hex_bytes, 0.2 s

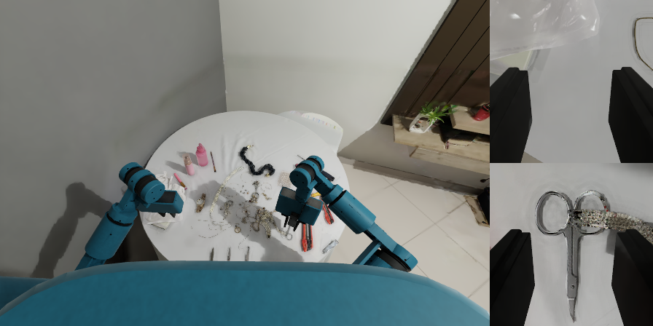R 177 765 338, -9 98 -19, -91 0 42, 30. L -276 716 362, 1 99 14, 100 0 -5, 30. Base. Head 0 50. Camera 833, 0 76 65, 100 -1 0

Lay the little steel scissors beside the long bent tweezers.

79A8398397F0759809B7A800800800800800800951800800800800800
